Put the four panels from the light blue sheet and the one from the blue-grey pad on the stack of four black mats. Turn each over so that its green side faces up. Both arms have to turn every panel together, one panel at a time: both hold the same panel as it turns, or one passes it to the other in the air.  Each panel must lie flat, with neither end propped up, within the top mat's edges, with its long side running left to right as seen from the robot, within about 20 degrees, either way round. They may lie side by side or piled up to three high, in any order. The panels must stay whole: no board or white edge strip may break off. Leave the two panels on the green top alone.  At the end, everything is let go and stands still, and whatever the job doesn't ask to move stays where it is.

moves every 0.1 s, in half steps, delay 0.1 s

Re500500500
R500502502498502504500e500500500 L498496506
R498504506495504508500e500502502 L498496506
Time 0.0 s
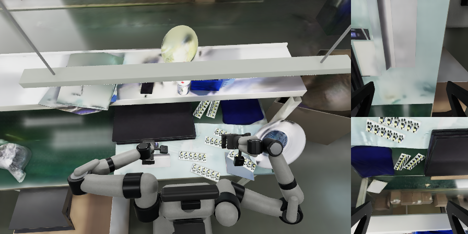C560 R565732357493582557400496493089e613730275 L458789352500600499506499400089e407701297

R497506510495506510500e502502506 L498498504
R495508512493506514500e502504506
R495506516493508516500e501504508
R495508520491510519500e501504510
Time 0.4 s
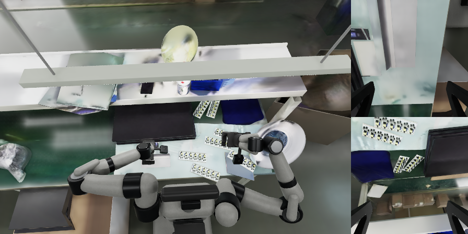C560 R565733359489584553401489498089e613730276 L458789352500600499506499400089e407701297

R493506522491512521500e501504510
R492508526490512523500e501506512
R492508530488514525500e503506512
R492510532488516527500e503506514
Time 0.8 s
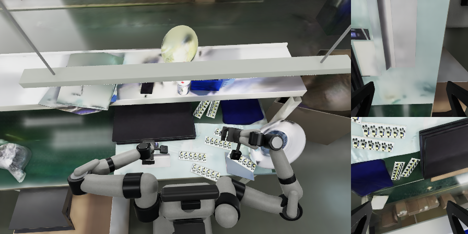C560 R564735364480586548404474507089e614731279 L458789352500600499506499400089e407701297

R490510533488516529500e501508514
R490512535486518531500e501508516
R487510539486518531500e503508520
R485510541486520531500e501508522
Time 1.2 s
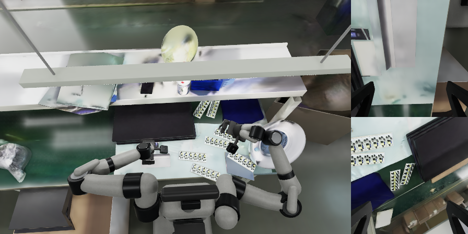C560 R562739371468585542413456523089e614733282 L458789352500600499506499400089e407701297

R485510543484520531500e501508522
R481512545484520533500e500506524
R479514547484522533500e500506524
R479518547482524531500e498506524
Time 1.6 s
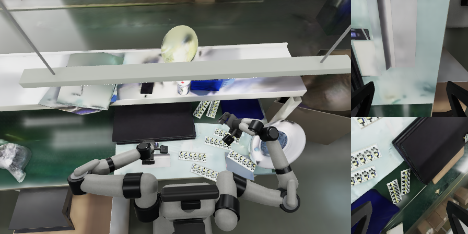C560 R559743380455581536430442541089e614734287 L458789352500600499506499400089e407701297

R477522545482522531500e498506526
R473522544482522529500e498506526
R469526542480522527500e496506528
R467528540480522525500e496504530
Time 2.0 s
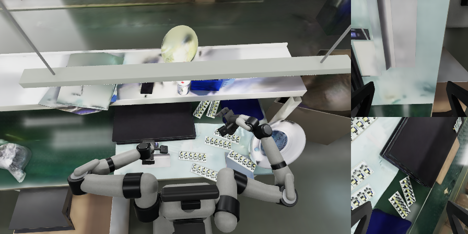C560 R554750389444576533451438561089e614735292 L458789352500600499506499400089e407701297

R463530538480522523500e494504530
R460534533479522521500e494502530
R456538527477522519500e492500530
R455540521477520515500e492498530
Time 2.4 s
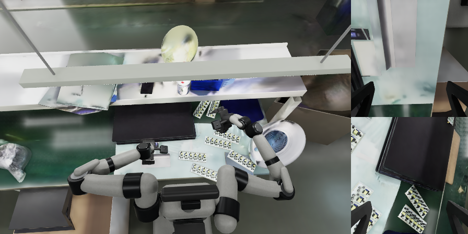C560 R547759395437572529472444578089e613736297 L458789352500600499506499400089e407701297

R453544513479520511500e490498529
R451546507479518509500e490498527
R450550497478516505500e488496529
R449550489478516501500e488494529
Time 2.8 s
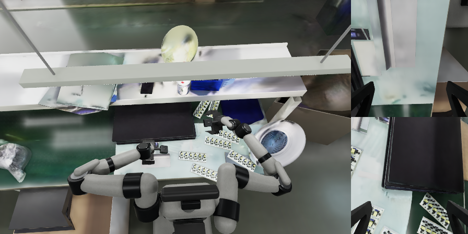C560 R538771396436573525487458590089e611736303 L458789352500600499506499400089e407701297

R453548485480516497500e488490527
R454550475480512495500e488490527
R458550467483510491500e488490525
R464550462485510489500e488488523
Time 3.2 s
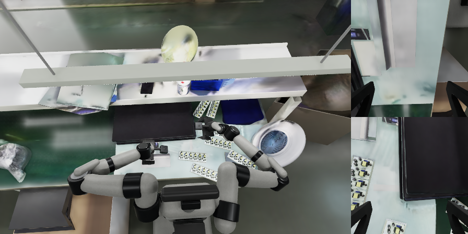C560 R528784391441578519496474596089e609734308 L458789352500600499506499400089e407701297

R469550454485508485500e489486521
R475548448485506483500e487486521
R481542449487506481500e487486521
R490540445489504479500e489484519
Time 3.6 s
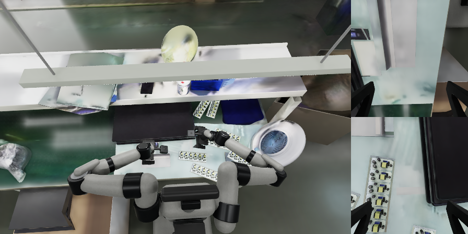C560 R523796380451586511499487599089e606732312 L458789352500600499506499400089e407701297

R496538444491502479500e489484517
R504534444493502478500e489484515
R510530445495500478500e489484513
R514528445495498478500e491484513
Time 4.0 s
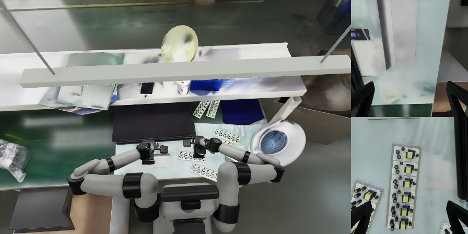C560 R524806367465594504500495600089e604729315 L458789352500600499506499400089e407701297

R517522447497498478500e491484511
R519518451499498478500e491484511
R523514455499498478500e491486509
R523510461501496480500e491486509
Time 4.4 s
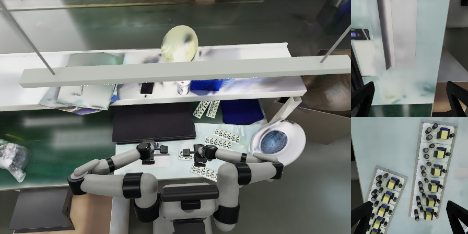C560 R529811355481598501499499600089e602726317 L458789352500600499506499400089e407701297

R522508465501496482500e493486508
R522506469501496484500e496488506
R522504475503496486500e496490504
R519502479503496488500e498490504
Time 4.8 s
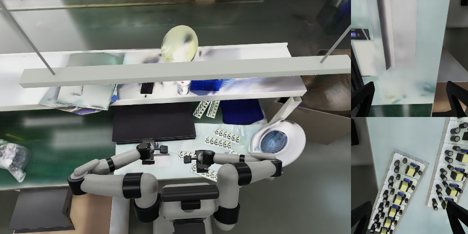C560 R534814347494600500496500600089e601723318 L458789352500600499506499400089e407701297

R513500483501498492500e498492504
R507498490502498494500e498496504
R504498494e498498502
R498498494e498500502
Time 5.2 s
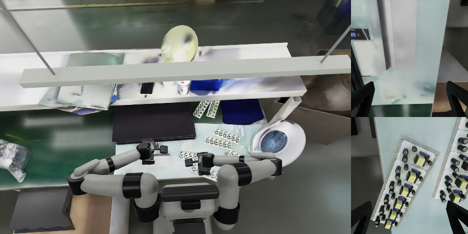C560 R537815344500600500495500600089e601722319 L458789352500600499506499400089e407701297

R496496500
R496498498
R496498498
R496498498
R496498498
hold
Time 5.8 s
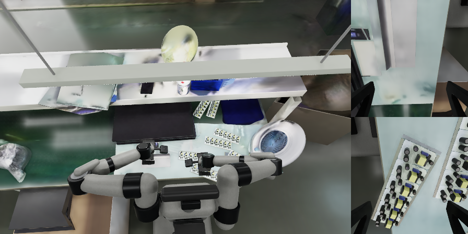C560 R537814344500600501495499600089e601722319 L458789352500600499506499400089e407701297

hold
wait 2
R500506500498506500486
R500510498498512500486
R498514498500516500492
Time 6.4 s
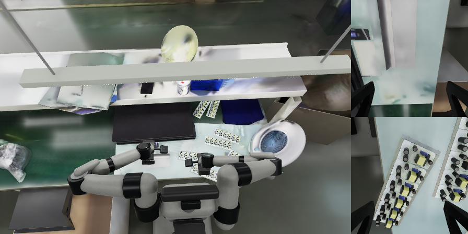C560 R537814345501600502497498600078e601723319 L458789352500600499506499400089e407701297

R497518490498516500500
R495516490498516502500
R497516492498516502500e496520500
R499516492498516502500e496518502
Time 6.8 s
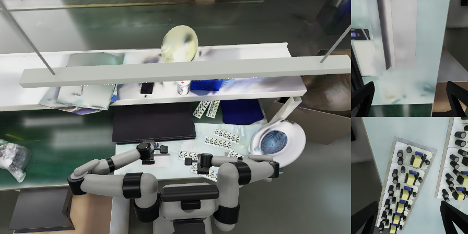C560 R536817344501600502508498600074e600729318 L458789352500600499506499400089e407701297

R500516500498514500500
R502514504500516498500
R501520490496516500500
R499520488496516502500
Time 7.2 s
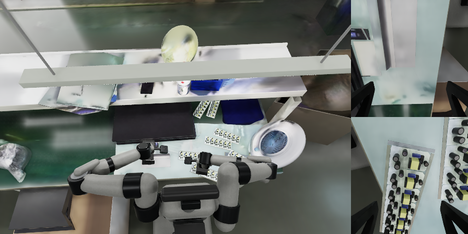C560 R536819344501600502518498598074e599734317 L458789352500600499506499400089e407701297

R499516492498516502500
R497516492498516500500e494522496
R497518488496514500500e494518498
R500516496498514500500
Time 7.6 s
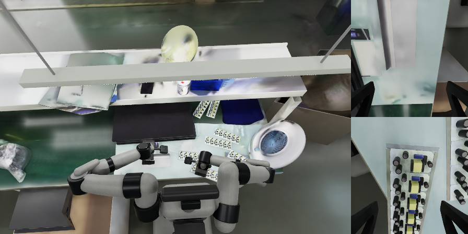C560 R536822342501600500529499596074e599740315 L458789352500600499506499400089e407701297

R500514502500516500500
R499520488496510500500
R495518488e498502502
R498516496e499488508
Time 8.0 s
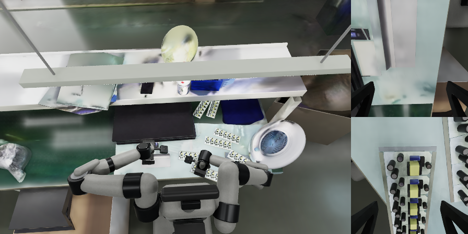C560 R536824342501600500536499593074e598745313 L458789352500600499506499400089e407701297

R504514504
R501512508
R500514502
R500514500
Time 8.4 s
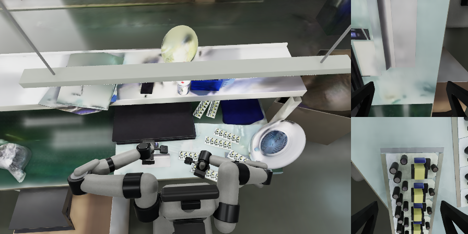C560 R536827342501600500536500593074e597744314 L458789352500600499506499400089e407701297

R500512500
R502512498
R500512498
R500512498
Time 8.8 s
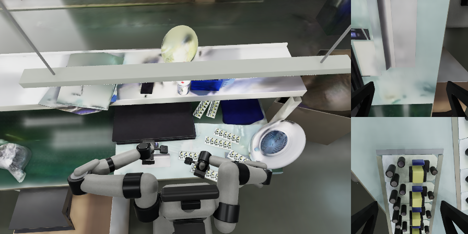C560 R536828343501600501536499593074e597744314 L458789352500600499506499400089e407701297

R498512496
R500512496
R500512498
R500512496
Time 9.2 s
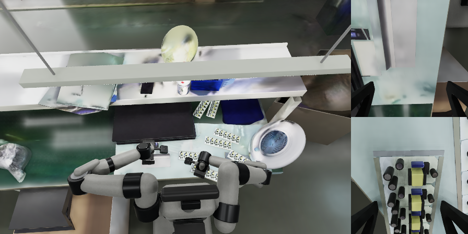C560 R536829343501600501536499593074e597744314 L458789352500600499506499400089e407701297

R500514496
R500500500
R500500500
hold
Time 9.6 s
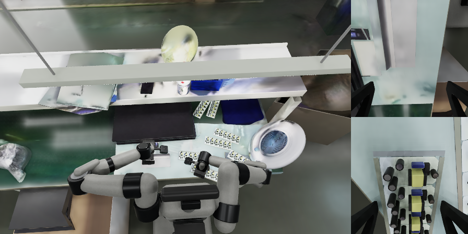C560 R536829343501600501536499593074e597744315 L458789352500600499506499400089e407701297

hold
R500504498500500500484
R500504498500500500484
R500504498500500500492
R500504498
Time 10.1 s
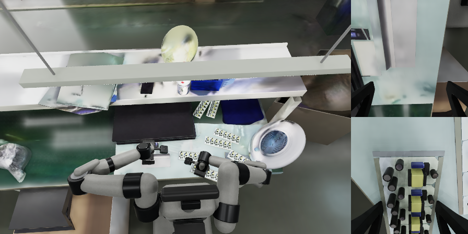C560 R536829343501600501536499593062e597745314 L458789352500600499506499400089e407701297

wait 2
R493498488 L496500498500500494491
R488494475500500500507 L494500496501500486491
R479472461500498506500 L494500500501498480494
R473452458499498512500 L496502498500498474500
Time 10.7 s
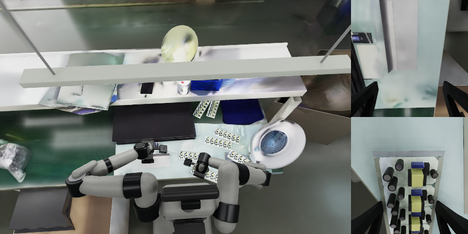C560 R534828340501600501536499593062e597746313 L459788352507600500505500400080e406699294

R480450469501498512500 L498502500502498476500e502470476
R491456483505496520500 L492504505502496476500e503470480
R491454491504492532500 L497498514502498470500
R496448504506492534500e550374495 L502490528506500466500
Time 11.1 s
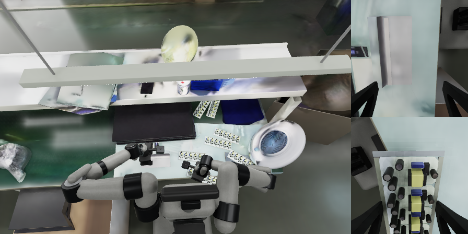C560 R528819333485599501533504594062e602741309 L461789351527596499505498400080e405696289

R501444522510492533500e539376490 L501498522504498466500
R498442530508492535500 L507508514500496466500
R496442532508492535500 L509504519500496466500
R492444534508492535500 L513502523500498464500
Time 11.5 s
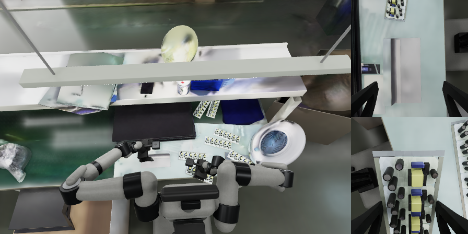C560 R525809336459591504526508596062e609720306 L463787356550587502505500400080e405696288

R489444541508492537500e505428484 L516504525502498464500
R489448547506492536500e500442494 L520506525502498464500
R492450556508492535500 L527504522500500462500
R486452561510492535500 L527502524500500464500
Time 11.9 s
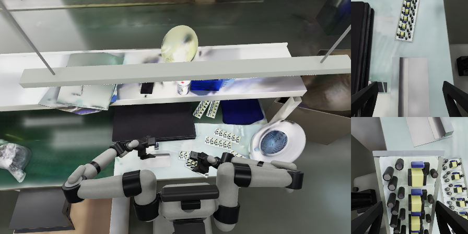C560 R521798343436577504517509598062e611708303 L467787362570571505506501400080e404701290

R482456557506492536500 L529504524500500464500
R480462561504492536500 L533504524500500462500
R474466558504492538500 L535504524500500462500
R480480533502494524500 L521506513499500478500
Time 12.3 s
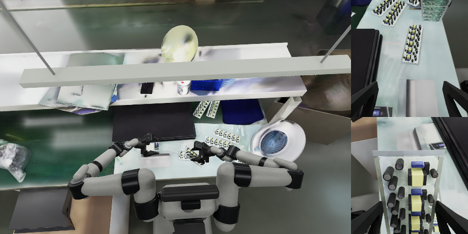C560 R518789356418558504510507599062e611709304 L472786367586551506507501400080e404711295

R480482531502494524500 L523504514499500478500
R473476544504492532500 L529500522502500470500
R470474562506492538500 L535504524502500462500
R464476554505492540500e474566534 L541506517500502462500
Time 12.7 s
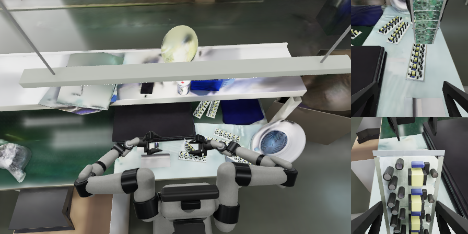C560 R514784366408540502504505600062e609718308 L477786371594534507507501400080e406721298

R461480546505492540500 L541506517500500462500
R461482540506490536500 L537502516500500466500
R471488522502492524500 L528504508500500476500
R475492512501496516500 L524504508501500486500
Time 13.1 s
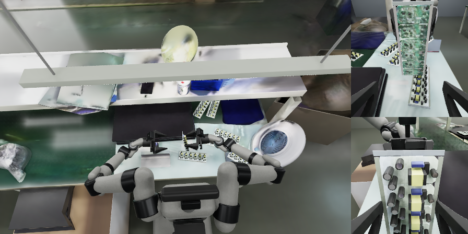C560 R508781374401517497498502600062e604731314 L484786374599511506506500400080e410734301

R479492509501496514500 L523502510503498490500
R481492513503498514500 L523502510501498492500
R482492507501498512500 L520504505500500494500
R486494505501498508500 L514506505
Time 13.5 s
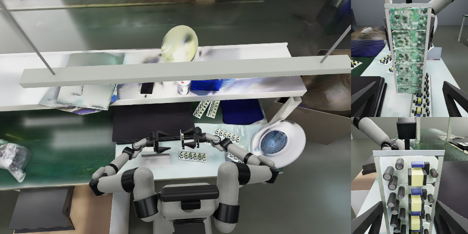C560 R504781376400508496496501600062e601737316 L489786375600504506506500400080e412739303

R490494505502498506500 L512504507500498496500
R492494505502498506500 L510504505
R492494505502498506500 L508506503500498496500
R492494505502498506500 L508506505
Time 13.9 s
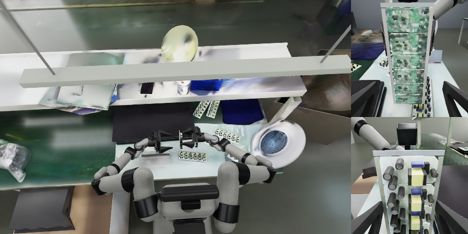C560 R502780377400504495495501600062e599739316 L492786376600501506506500400080e414741303

R492492505502498506500 L508506505500500498500
R496494504 L506504504
R498496502 L500504504
R502496502 L498504502
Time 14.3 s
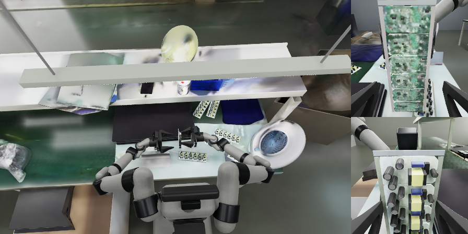C560 R501780377400502494494500600062e598741317 L493787376600500506506500400080e415743304

R502496502 L496504502
R500496502 L498504502
R500496504 L498504502
R500496502
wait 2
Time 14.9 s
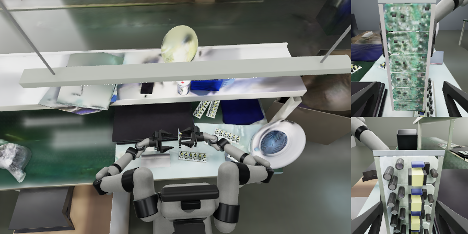C560 R501780378400501494494500600062e598741317 L493787377600500506506500400080e415743304

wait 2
L518500505
L535498510500500504500
L550498509
L552496503
L540490501
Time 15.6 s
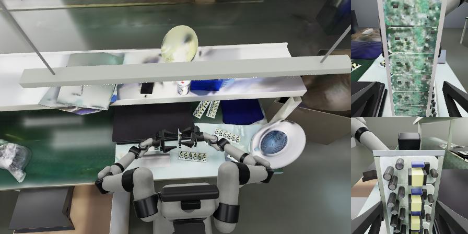C560 R501780378400501494494500600062e598741317 L499789378600502507507499400080e416745305

L524492498
L510494499500500500478
L504496498500500500478
L504494498500502500489
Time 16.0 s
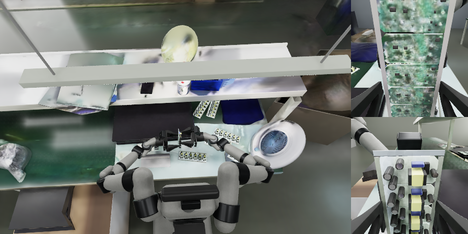C560 R501780378400501494494500600062e598741317 L502788378600501507507499400066e418746306

L504494498
L502496498
L502496498
R500502500500500500514 L504496498502502500507
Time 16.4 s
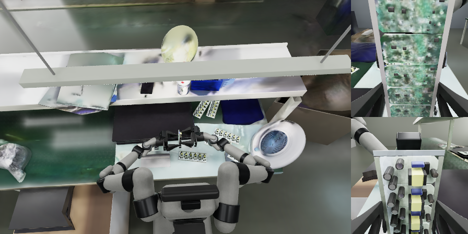C560 R501779378400501494494500600062e598741317 L503788378600502507507499400062e418745306

R500502500500500500514 L504496498
R500500500500500500509
hold
hold
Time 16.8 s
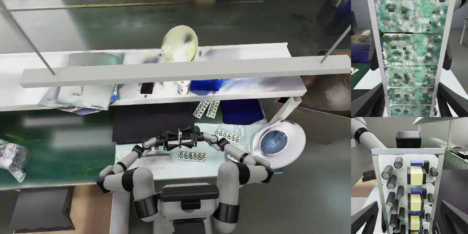C560 R501779378400501494494500600074e598741317 L503788378600502507507500400062e417745306

hold
R522502499 L476500500500500502500
R544504501 L454502501500500504500
R562514502501502486500 L437504506499498520500
R564526500498504472500 L431502516498496534500
R550524499498506464500 L433498518499498542500
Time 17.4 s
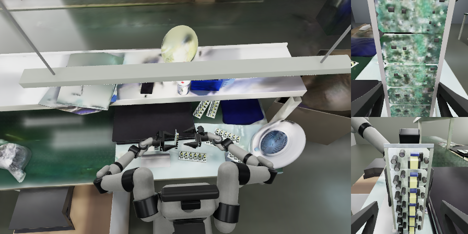C560 R509781377400505494494500600074e601738315 L496789378599510506506499400062e415741305

R532516500500504462500 L437498516499498540500
R524518498500504462500 L435504516497498540500
R524520498500504462500 L435506520497498540500
R522524497501504460500 L434504524499500540500
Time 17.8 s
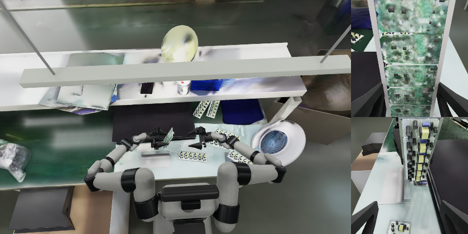C560 R515785376405530496496503600074e605727314 L483790380593538505506499400062e410727305

R518524499503506460500 L434502524499500540500
R514522497502506462500 L434504524497498540500
R514524495500504462500 L434506522497498540500
R512528497500504462500 L436508524498500538500
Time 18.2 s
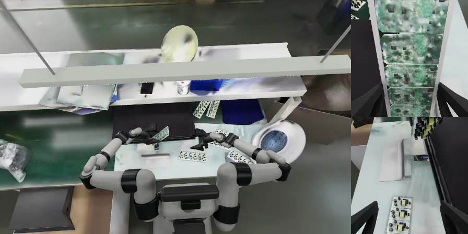C560 R518791375416555498500504600074e606719314 L471792385578562505507499400062e409719306

R508526499502504462500 L436508526498500538500
R504526496502504462500 L434512530497498540500
R498526496502502462500 L442512528498498538500
R498526496502502462500 L446514529498500538500
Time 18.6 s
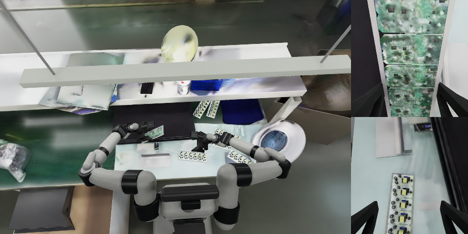C560 R521798373435576499504504600074e605716317 L458794389558582504508499400062e410714309

R496526496502502464500 L444516528496500538500
R494526498502502464500 L448518531496498538500
R494528498502502464500 L454518531498498538500
R492528497502502464500 L460520527498500538500
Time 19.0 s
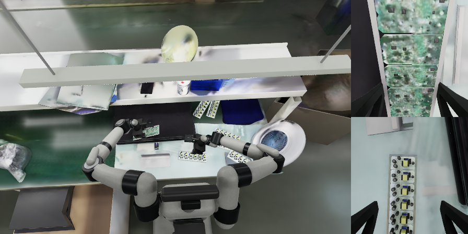C560 R521804371457590500507504600074e600717323 L447798395533594502508499400062e413713313

R494530500502502462500 L462520528498500538500
R496526502504502466500 L464526528498498534500
R492520503504502474500 L472526528498498526500
R498516504503502478500 L479526521497500518500
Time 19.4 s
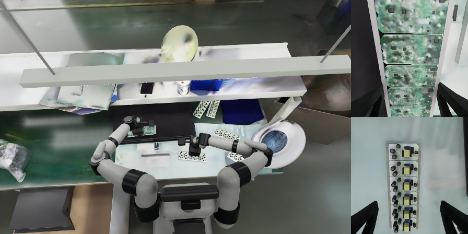C560 R521810370480598500509502600074e591721330 L439803400509600501508500400062e418714319

R502512504503500484500 L485520513497500512500
R500514504503500488500 L489518509500498506500
R504518506503502488500 L492520507
R502518504503502488500 L492520507
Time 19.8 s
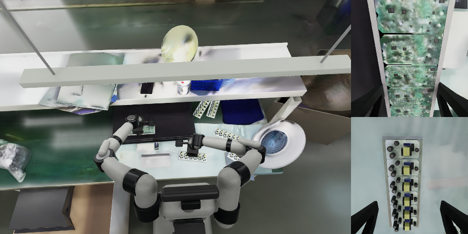C560 R520813370490600500510501599074e586723334 L437806403501600500508500400062e422716323

R500516502501500490500 L494516506
R500514500501500492500 L498514506
R504514500501500492500 L498512506
R504514500500500494500 L496512506
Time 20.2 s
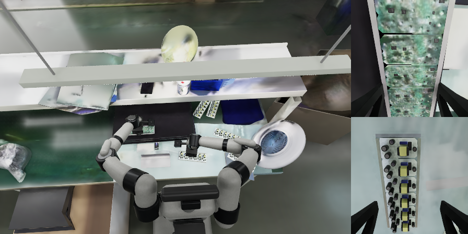C560 R520815370496600501510500599074e583725336 L436809404500600500508500400062e423718324

R504514498500502494500 L496512504
R502512498500502494500 L496512504
R502508500 L496508502
R502504502 L498506502
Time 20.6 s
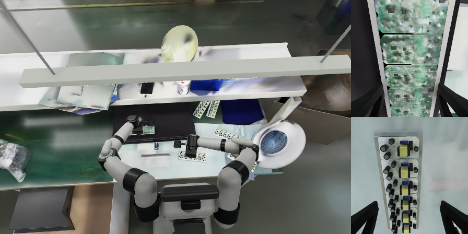C560 R520817370499600500511500599074e581727336 L435810404500600499508499400062e424719325

R506504502
R506502502
R504502500
R504502500 L496502500
hold
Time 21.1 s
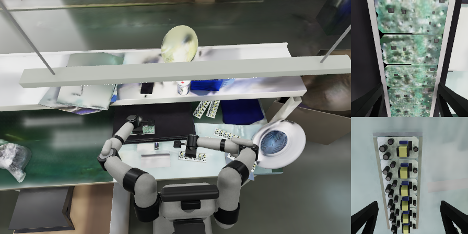C560 R520818370499600500511500599074e581727336 L435811405501600500508499400062e424719325

hold
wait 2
L498504502
L498508502
L500510502
